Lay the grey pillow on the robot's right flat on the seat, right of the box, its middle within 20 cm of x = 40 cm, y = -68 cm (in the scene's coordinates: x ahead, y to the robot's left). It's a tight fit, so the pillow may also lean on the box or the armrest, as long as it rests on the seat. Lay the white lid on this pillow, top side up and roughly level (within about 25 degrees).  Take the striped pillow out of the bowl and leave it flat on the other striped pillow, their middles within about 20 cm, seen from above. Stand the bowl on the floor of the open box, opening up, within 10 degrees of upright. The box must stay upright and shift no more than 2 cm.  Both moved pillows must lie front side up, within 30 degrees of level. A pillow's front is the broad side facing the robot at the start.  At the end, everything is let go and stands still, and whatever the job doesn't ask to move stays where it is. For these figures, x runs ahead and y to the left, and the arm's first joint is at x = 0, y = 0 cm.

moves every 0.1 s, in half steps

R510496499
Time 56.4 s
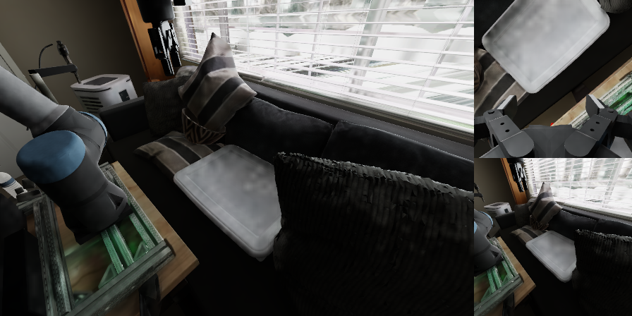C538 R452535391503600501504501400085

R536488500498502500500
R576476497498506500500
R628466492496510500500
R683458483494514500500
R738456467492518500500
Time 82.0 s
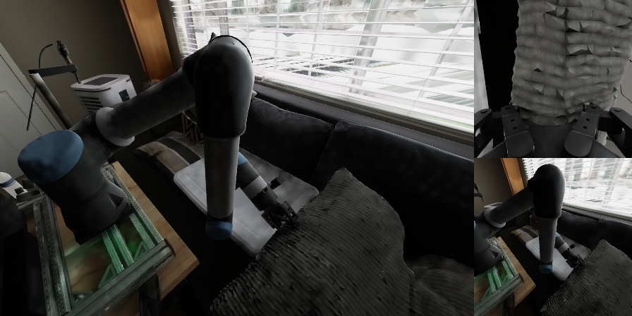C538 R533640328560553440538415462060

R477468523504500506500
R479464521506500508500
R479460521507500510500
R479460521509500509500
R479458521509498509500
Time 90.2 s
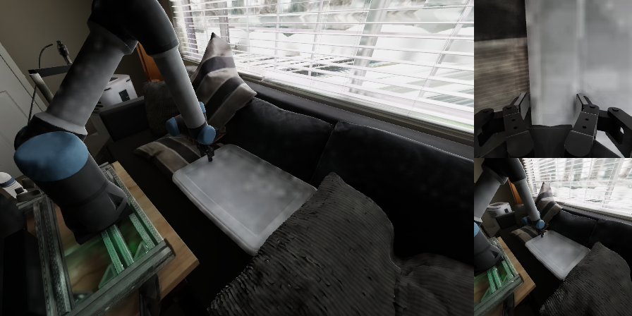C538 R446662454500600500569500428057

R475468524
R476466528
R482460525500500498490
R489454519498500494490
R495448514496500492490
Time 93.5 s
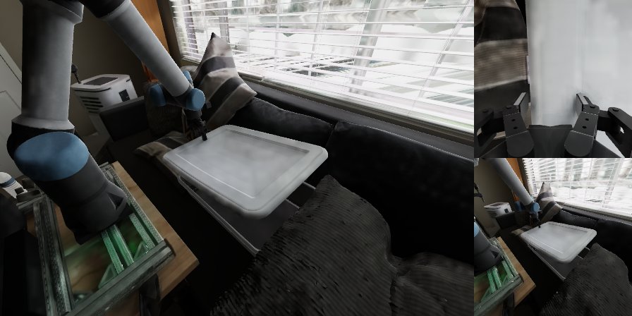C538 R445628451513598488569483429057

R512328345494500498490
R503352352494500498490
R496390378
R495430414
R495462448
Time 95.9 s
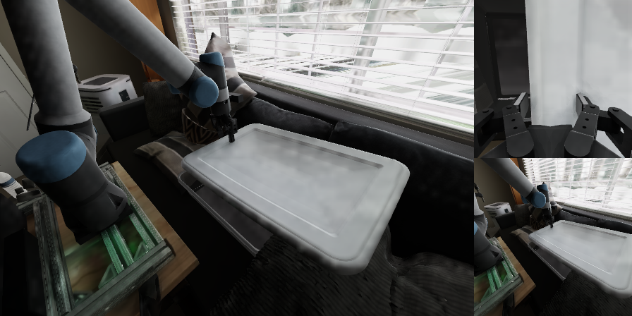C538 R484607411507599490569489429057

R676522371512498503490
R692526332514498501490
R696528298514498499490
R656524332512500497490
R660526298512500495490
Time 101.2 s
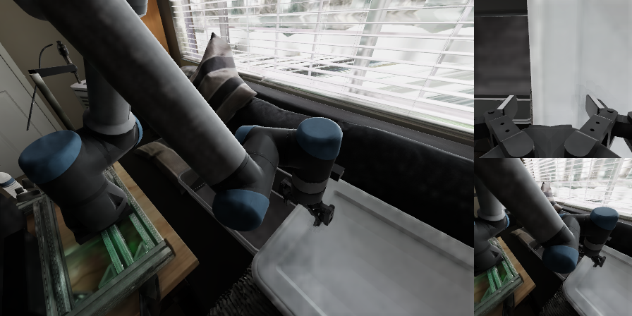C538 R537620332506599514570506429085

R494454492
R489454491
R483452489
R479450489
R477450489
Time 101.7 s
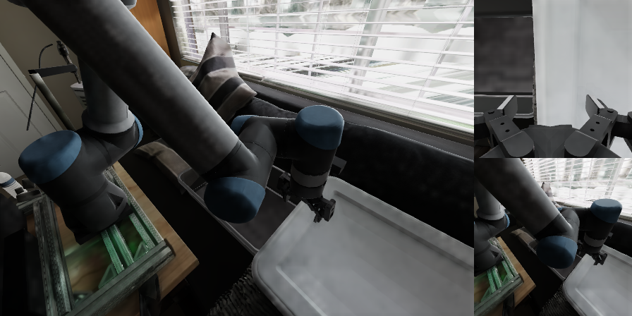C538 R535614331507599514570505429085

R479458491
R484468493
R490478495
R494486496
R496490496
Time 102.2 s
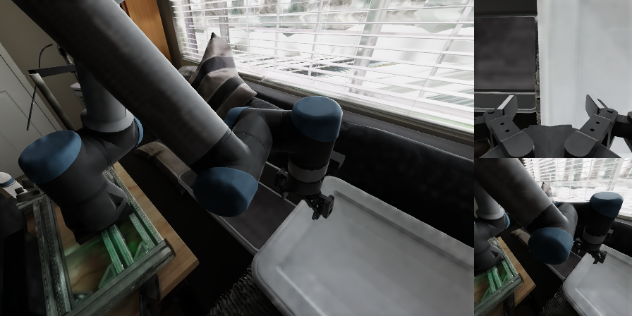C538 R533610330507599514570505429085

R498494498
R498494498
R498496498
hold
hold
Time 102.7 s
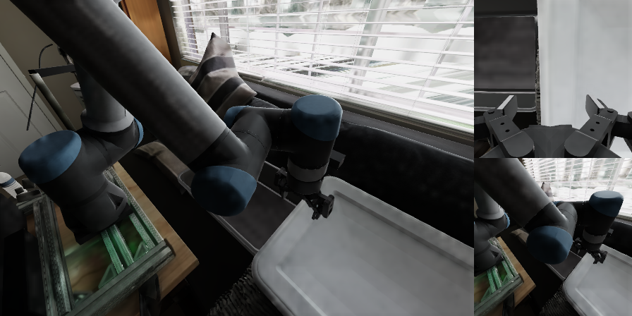C538 R533609330507599514570505429085

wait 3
R507498510502498500500
R526490534506492498500
R555478575510484495500
R588462629516476493500
R618446689521466491500
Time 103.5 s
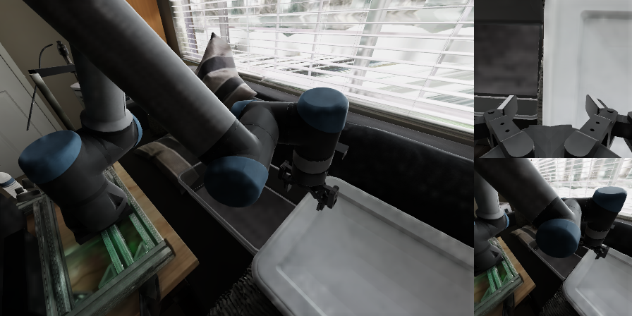C538 R537607335508598517573506432085

R636426754529456490500
R610440716524462493500
R607424768530456492500
R573444706522466495500
R571424770528458494500
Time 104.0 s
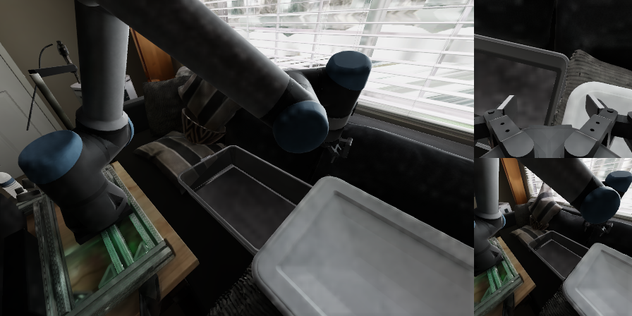C538 R555596372507594533586510451085

R549442713522468497500
R540416792528456496500
R524434731522466497500
R505406812530454498500
R497428745524464499500
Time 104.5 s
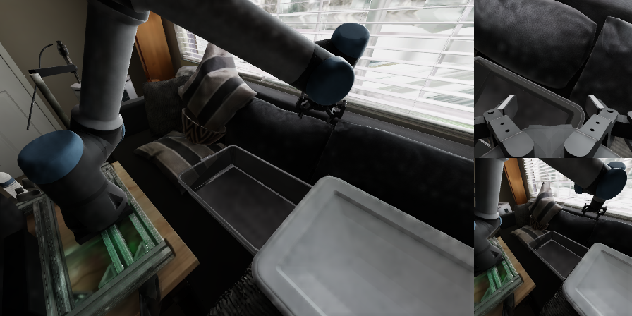C538 R561584409502589546595513471085

R468398825532452500500
R468422754524464501500
R470442692518472501500
R434418757524464503500
R444438700518470503500
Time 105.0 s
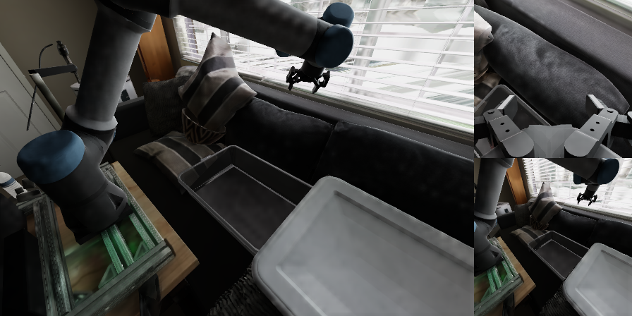C538 R557571447492582556598516491085

R392400791528456504500
R408422734522464505500
R425442679516474505500
R376418730522464507500
R399438679518472505500
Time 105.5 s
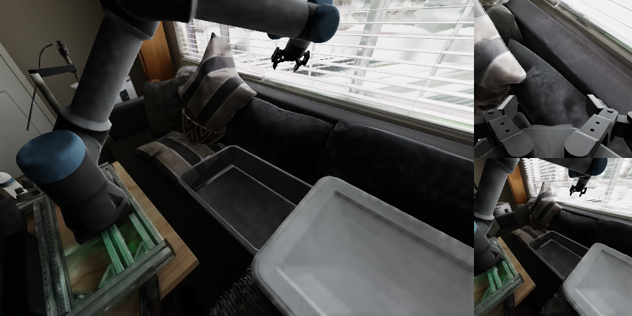C538 R544559480480575563598518510085

R335402751527460508500
R362424699520468507500
R305398743525458510500
R343424684519468509500
R295404709523460511500
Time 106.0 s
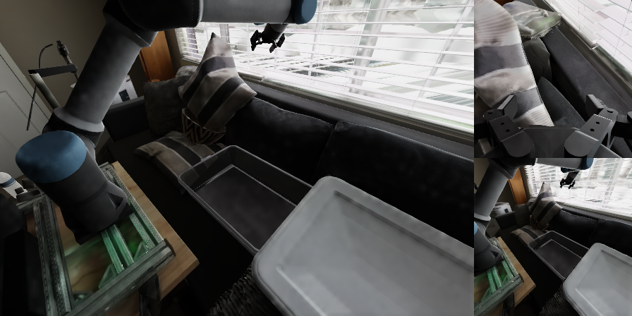C538 R521544512466566566594519530085

R339430656519470509500
R298414673521464511500
R344438628515474509500
R314428636517470511500
R304426630517468511500
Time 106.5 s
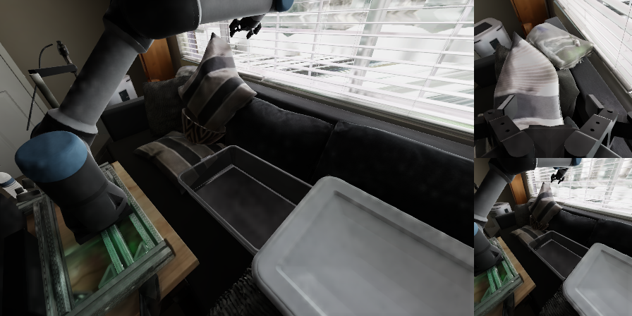C538 R497533533453559566587519545085

R305428620517470511500
R336444596513474509500
R386464565508482505500
R430484540504490504500
R463496522502494502500
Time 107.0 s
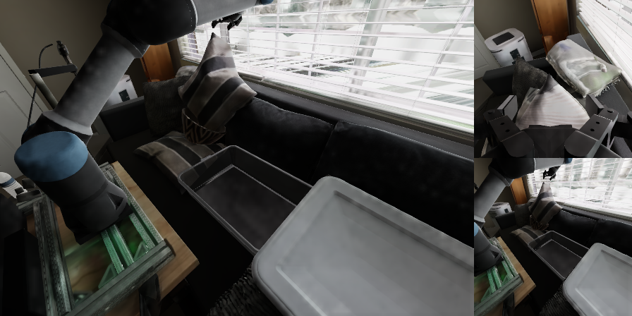C538 R473523548442552563580519557085

R481504513
R491508509
R494508506
R496508504
R498506504
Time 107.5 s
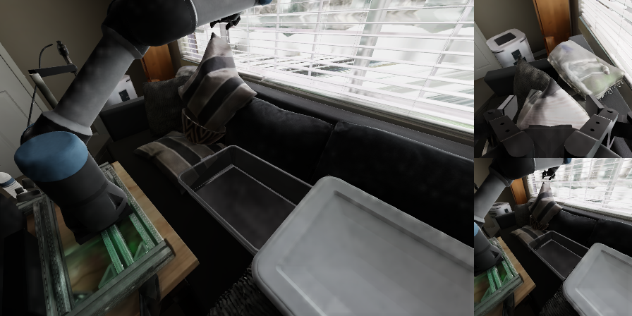C538 R472523549441551563579519558085

R498504502
hold
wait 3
R494506504
R487514511
R479520515
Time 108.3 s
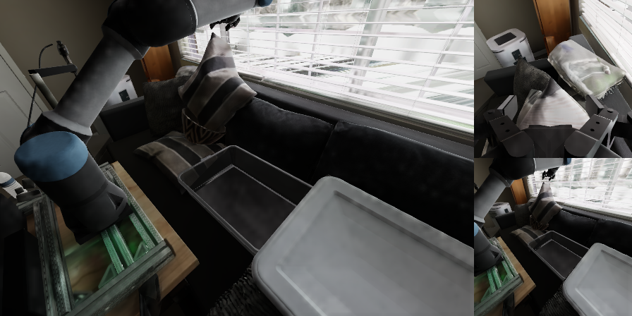C538 R471524550441551563579519558085

R473524520
R469526522
R467528522
R471526520
R469526520
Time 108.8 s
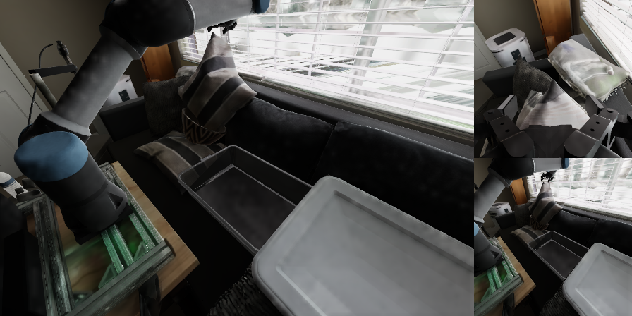C538 R467527553441551563579519558085

R467526520
R465528520
R465528520
R463530520500502500500
R463530518
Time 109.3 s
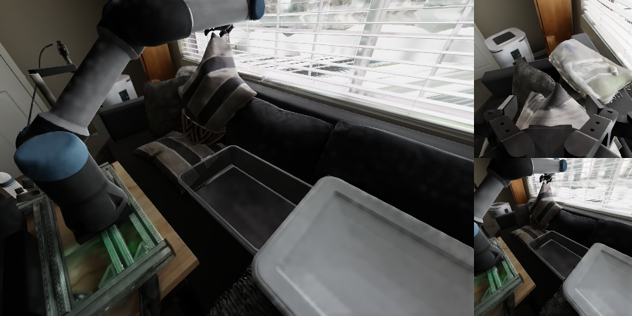C538 R461532556441551563579519558085

R467526516
R466516502500496502500
R465506490502492502500
R465500478502486504500
R462494470504482504500
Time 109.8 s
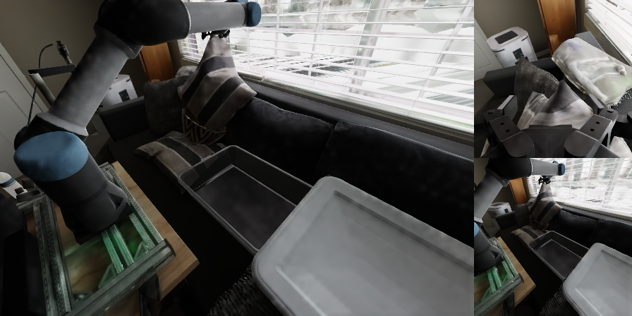C538 R457536557439550561577520560085

R468492472504484504500
R474486466504484504485
R482482461504484504485
R489478457504484504485
R493476452504484504490
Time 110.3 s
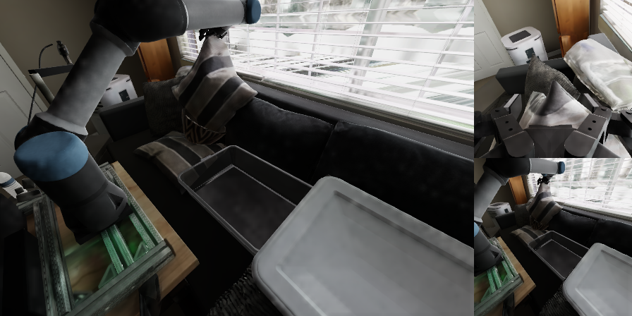C538 R453535552433548557571521567072

R497476450504484504500
R497474452504486504500
R500476462502490502500
R500480472502494500500
R501482482
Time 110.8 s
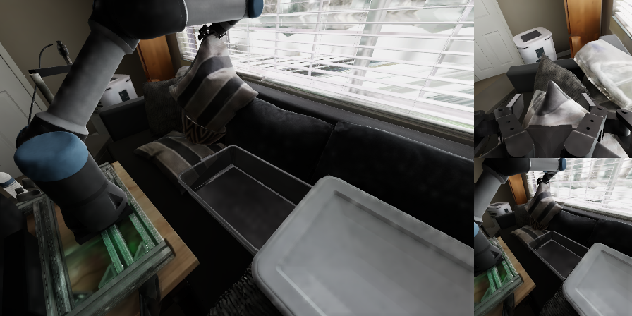C538 R452534546428546552566521572070

R501484490502498500460
R502486494502500500460
R502486494502500500460
R502488496
R502490498500500500460
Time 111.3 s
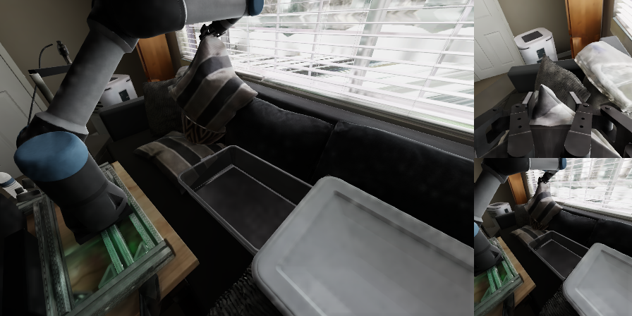C538 R452532545428545552566521572036

R500494498500500500460
R500498500500500500470
R500500500500500500470
R500500500500500498472
R500500500500500498472
R500500500500500498472
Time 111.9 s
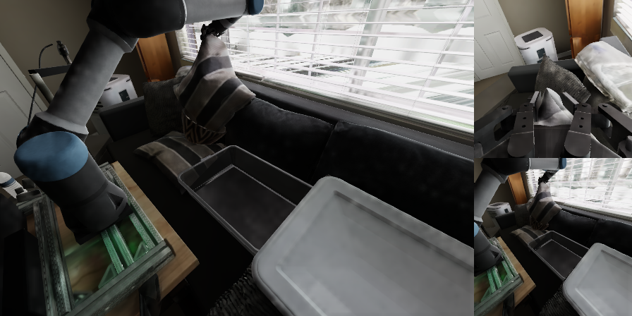C538 R452532545428546552566521572028

hold
hold
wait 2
R498488496
R496478492502500500490
R493468490
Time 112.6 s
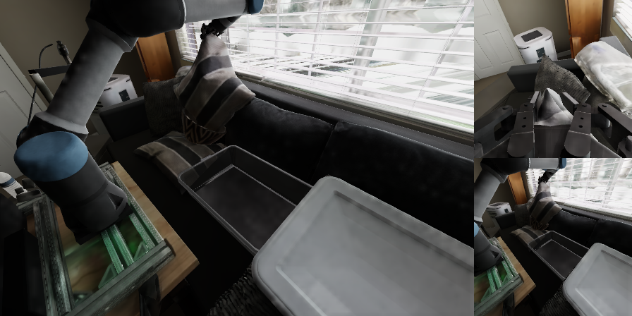C538 R452531545429546553566520572027

R491460487504500500490
R491456485
R493454484504500498490
R493452484
R495462486
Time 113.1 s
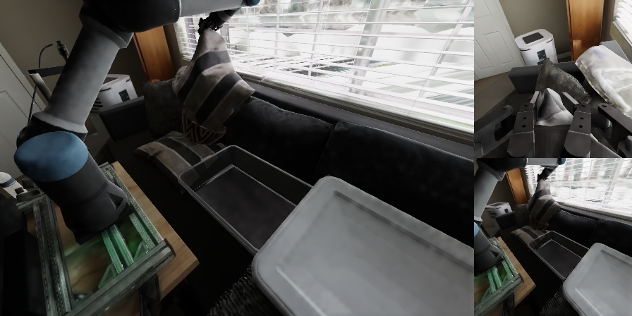C538 R451525543429546553566518573027

R497472490
R500484494
R500492496
R502496498
R502498498
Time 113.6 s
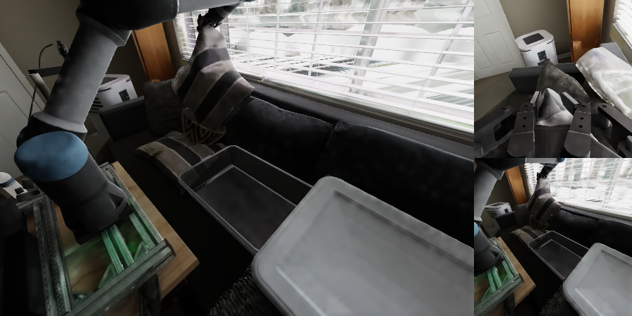C538 R450522542429546553566518573027

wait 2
R499460490502502500490
R490366465504504498490
R471248424506508496490
R471264428506508496490
R447196393506510494490
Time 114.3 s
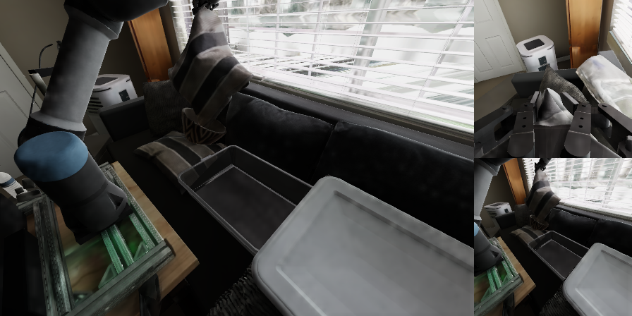C538 R449501535431546556568516571027

R455268413506508494490
R437246392506508494490
R451314417504506496490
R451336421504506496490
R464390444
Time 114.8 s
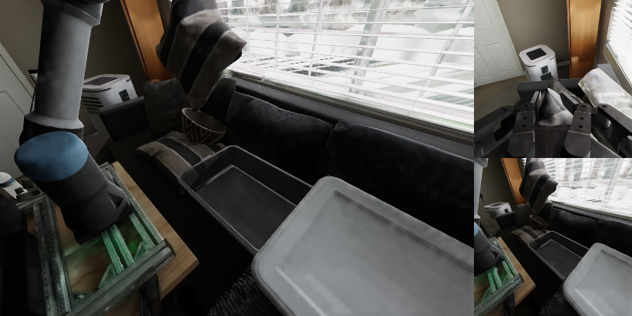C538 R441468522434546559571512569027

R478430463
R487460481
R493480490
R498490496
R498496498
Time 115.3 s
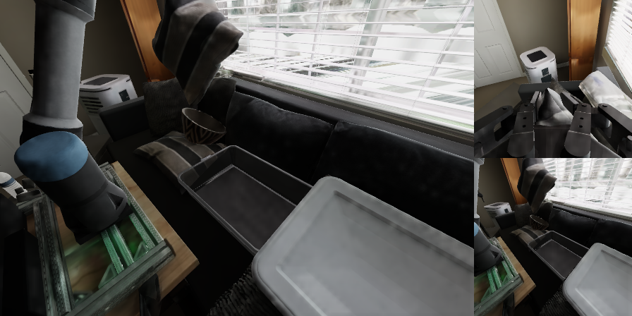C538 R439461518435546560572511569027

hold
hold
hold
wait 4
R500508504
R501522510498498506490
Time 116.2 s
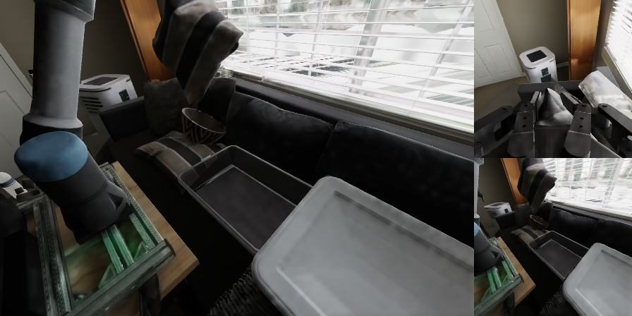C538 R439461518436547561572511568027

R501544518497498512490
R502574528497496522490
R502608540496496532490
R501644548494496540490
R499676554495498548490
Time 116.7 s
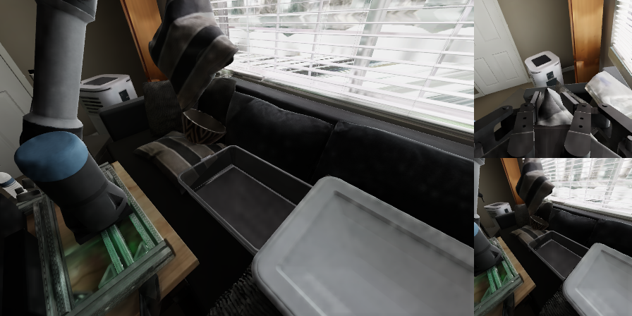C538 R439472522430540559569520569027

R495706554493500557490
R489734551492502563490
R483758541490508569490
R484706529493506555490
R477722519491512557490
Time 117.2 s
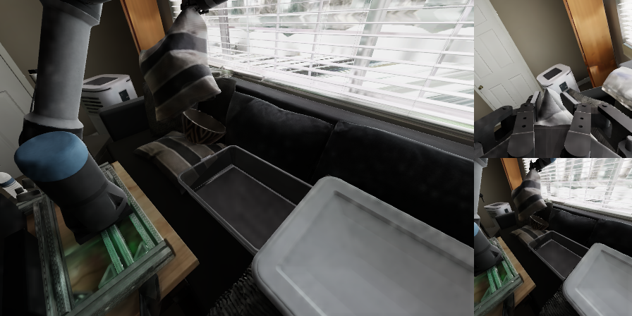C538 R437504528421519559561542567027

R470738506490516559490
R459768490486522565490
R465720488489520553490
R456736473485524555490
R447748453481530555490
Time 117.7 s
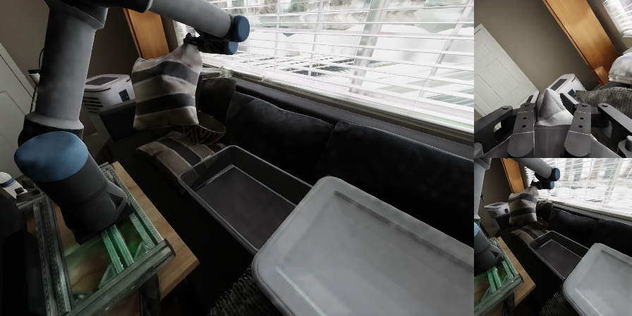C538 R433534528424501565552560560027

R455698459485524545490
R444718439481530547490
R433730420477536548490
R444686431480530537490
R432700410476534540490
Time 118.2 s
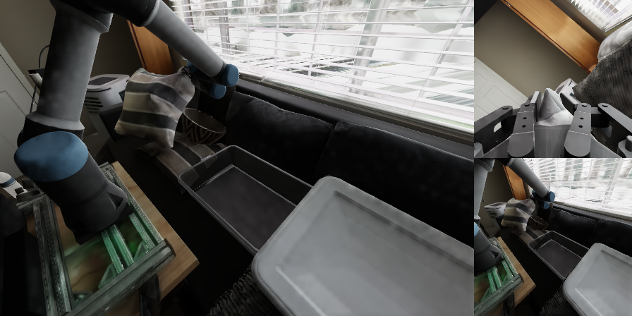C538 R424569518437490577543578545027

R421706389470536538490
R436664408476530530490
R425672386472534532490
R418672371468534530490
R407674351464538530490
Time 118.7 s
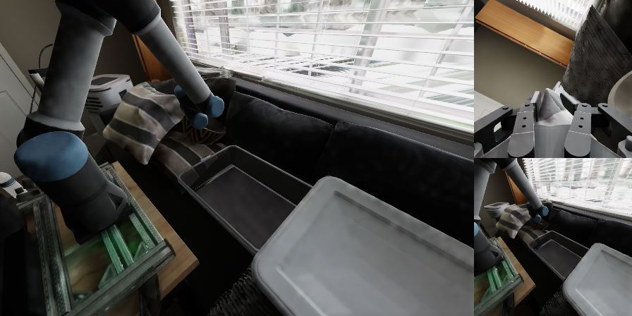C538 R413594502453492588535590527027

R402668340462538528490
R402652338461536524490
R408630345463532520490
R419606361467526516490
R433582384471522514490
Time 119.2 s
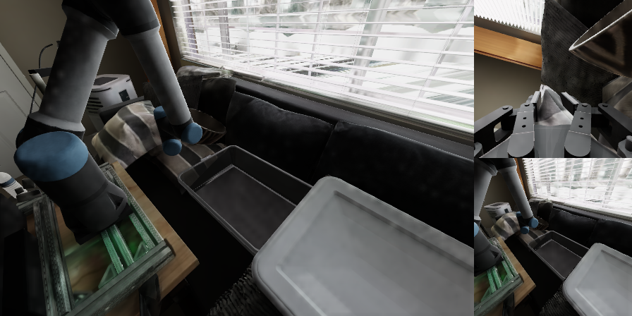C538 R401614482469503595527596507027

R451560413479516509490
R466540444484510507490
R480526467490506505490
R489516483494502502490
R493512490
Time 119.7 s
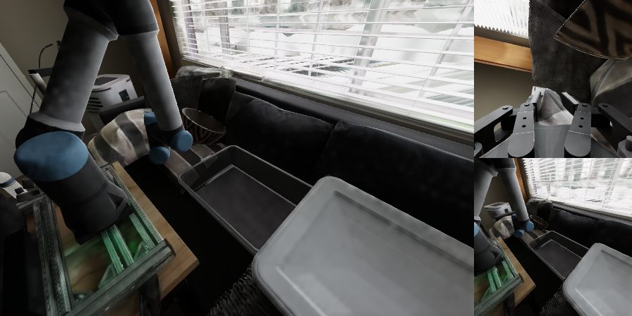C538 R395620472475510596524597497027

R496510494
R496508496
R496508496
R498506498
hold
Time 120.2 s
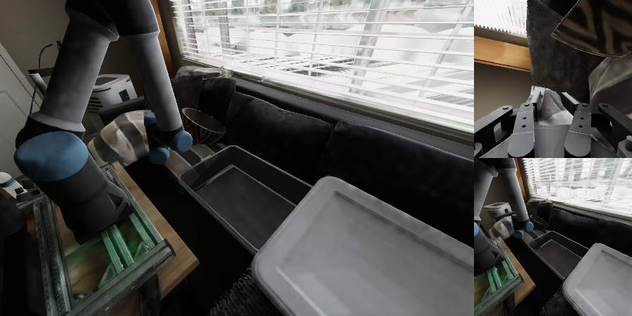C538 R395621471475511596524597496027

hold
hold
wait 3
R508500503511496489490
R516502507521494481490
R522506503530490470490
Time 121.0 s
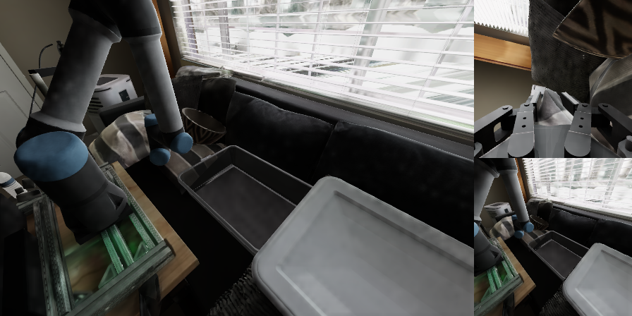C538 R395621471474508596527596499027

R528510498536488464490
R529514486538488462490
R529516476538488462490
R525514476532490468490
R520516469526490472490
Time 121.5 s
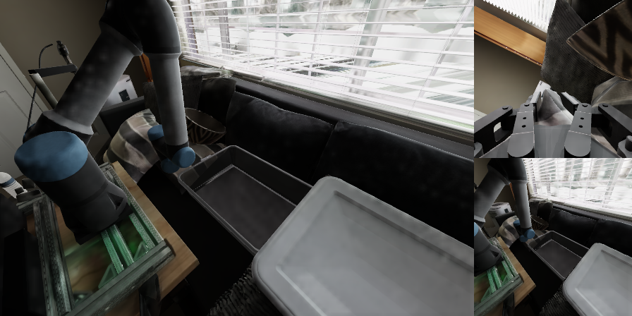C538 R399623470468496595542589517027

R518516465523492477490
R518516461521492479490
R517516459521494479490
R514512467515496485490
R509508477509498489490
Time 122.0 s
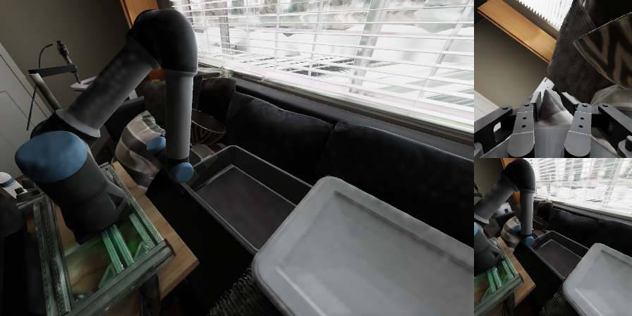C538 R401625465463489592551580530027

R505504486506498494540
R503502492502500498540
R504500496502500498540
R504500498500500500540
R502500500500500500540
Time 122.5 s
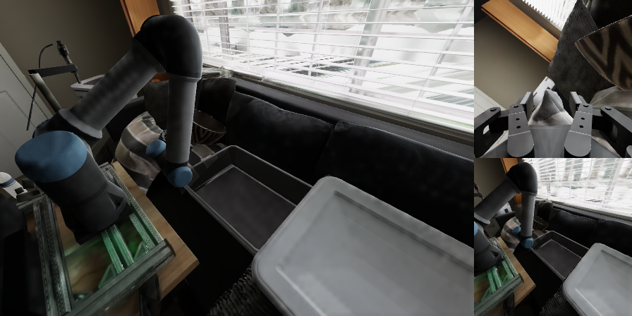C538 R402626463462488592553578532054

R500500500500500500539
R500500500500500500523
R500500500500500500518
R500500500500500500515
hold
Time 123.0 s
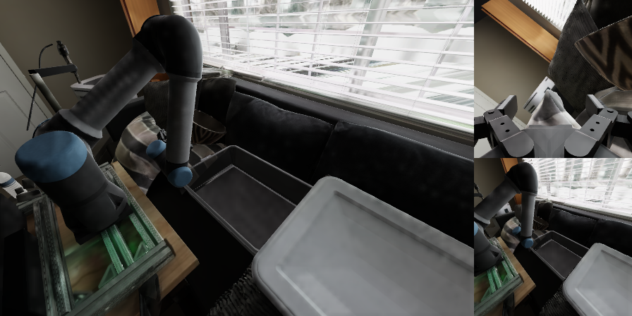C538 R402626463462488592553578532085

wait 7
R510496497498502500500
R520490495498504498500
R532486492496506496500
R539482490496508494500
R543480489496508492500
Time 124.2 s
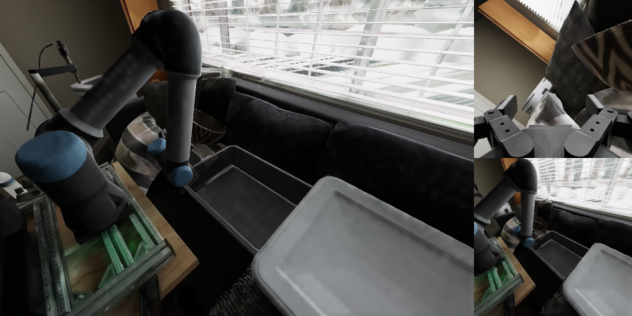C538 R405625462464490593554579529085

R545478489496510492500
R542480491496508494500
R538474494494508492500
R536470498493508490500
R536464500491508491500
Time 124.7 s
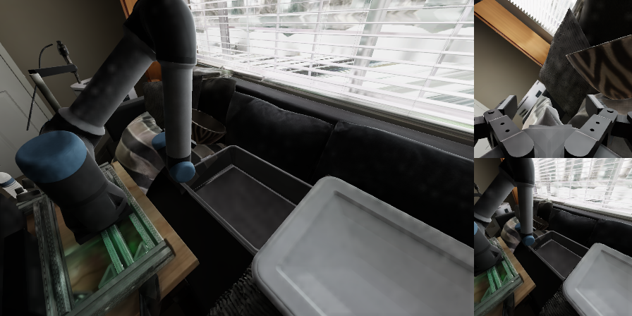C538 R411622461468494595558578524085

R536462502491508489500
R536460504491508489500
R536458504489506487500
R530466504491506489500
R528464504491506489500
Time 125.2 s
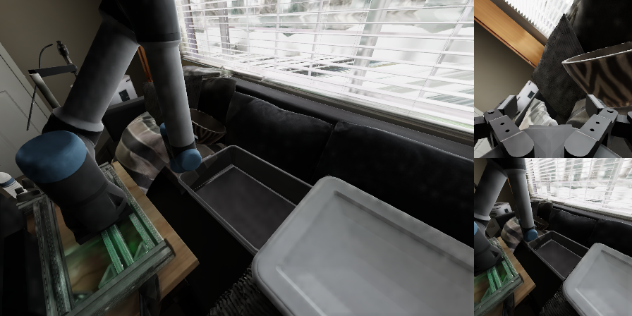C538 R415617461471501596562576518085

R524460507491506489500
R525458508491506489500
R525454508491506489500
R525452510491504487500
R525450510489504487500
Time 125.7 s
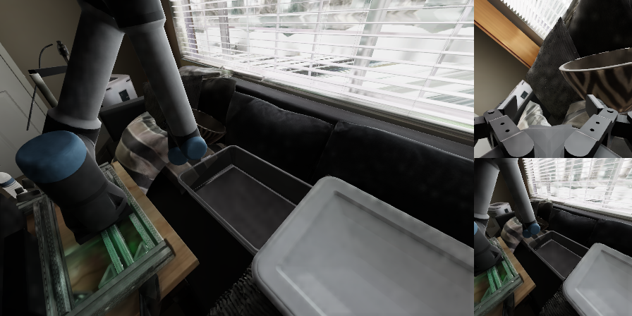C538 R418611462474507596567574512085

R521458509491504489500
R516468507493504490500
R510478505498502494500
R508486503
R506492504
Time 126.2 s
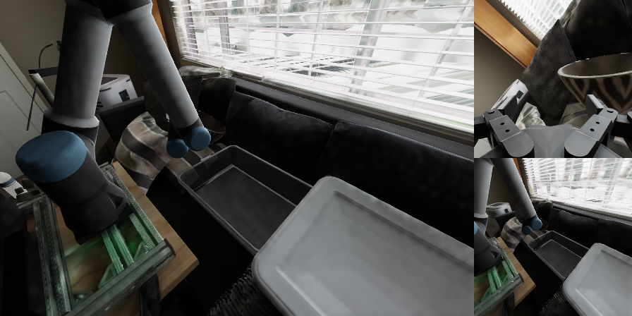C538 R420607462476511596569572509085

R504494504
R504496504
R502496502
hold
hold
